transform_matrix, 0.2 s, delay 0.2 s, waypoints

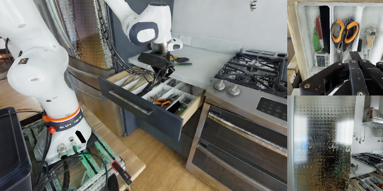R 460 -112 63, 19 2 -98, -9 100 0, 3. Camera -57 -517 426, 55 60 -58, 73 -69 -2
matrix: -0.978 -0.087 0.188 0.460 -0.084 0.996 0.020 -0.112 -0.189 0.003 -0.982 0.063; gripper: 0.003

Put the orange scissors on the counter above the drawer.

matrix: -0.991 -0.020 0.135 0.469 -0.021 1.000 -0.011 -0.111 -0.134 -0.014 -0.991 0.005; gripper: 0.037
